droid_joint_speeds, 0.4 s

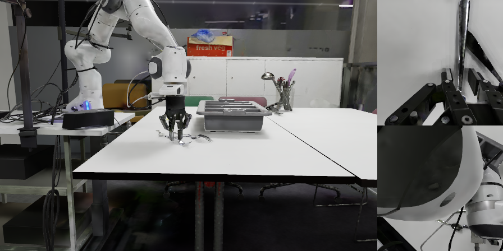R joints -27 39 -11 -108 14 147 10, 490 -392 19, 0 0 -100, 84 54 0, 29. Camera 607 -1456 266, -6 98 -18, 100 6 0

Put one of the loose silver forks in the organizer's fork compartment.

[0.00, 0.00, 0.00, 0.00, 0.00, 0.00, 0.00, 0.67]
